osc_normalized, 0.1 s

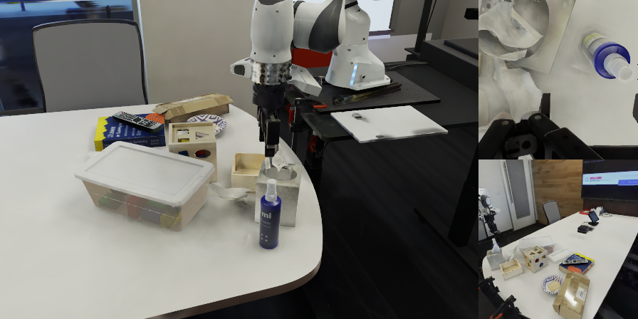R 445 484 257, 0 1 -100, 12 99 1, 72. Camera 746 1370 786, -22 -83 -52, -97 25 1

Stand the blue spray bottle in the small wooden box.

[-0.001, 0.039, -0.065, 0.003, 0.000, -0.001, -0.63]
